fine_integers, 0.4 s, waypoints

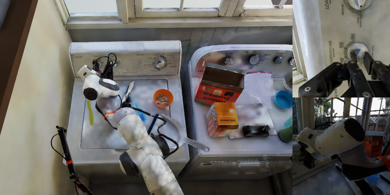R 737 639 118, 81 29 -51, -51 -9 -86, 16. Camera 16 155 1239, 46 11 -88, 24 -97 0
73724,63860,11787,-17252,13341,-6633,1609

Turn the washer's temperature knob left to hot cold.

73766,64045,11778,-17699,12583,-7122,5565
